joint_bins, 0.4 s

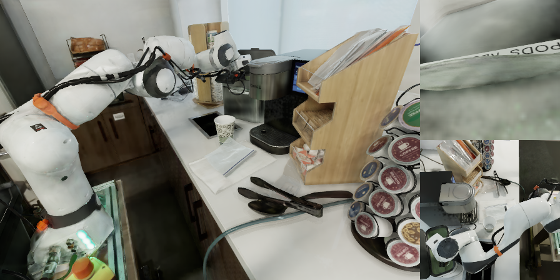R joints 27 65 -3 -37 -12 121 22, 814 341 403, 38 -6 -92, -11 99 -11, 8. Camera 199 -551 762, 34 80 -49, 90 -43 -10

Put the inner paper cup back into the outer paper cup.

132 129 121 128 119 128 122 22
